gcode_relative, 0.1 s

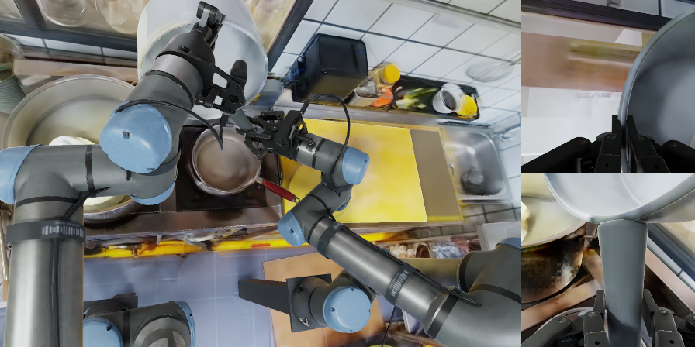R 485 -37 298, 53 67 -52, 83 -52 18, 34. L 554 82 573, 86 -42 -27, -29 4 -96, 6. Camera 147 190 1036, 26 -32 -91, -9 -95 31

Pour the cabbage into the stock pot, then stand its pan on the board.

T1 G91 G1 X-3.2 Y-5.7 Z-0.4 A-0.3 B0.9 C0.2 S0.0
T2 G91 G1 X0.4 Y-5.4 Z-1.7 A0.0 B0.9 C0.2 S0.4
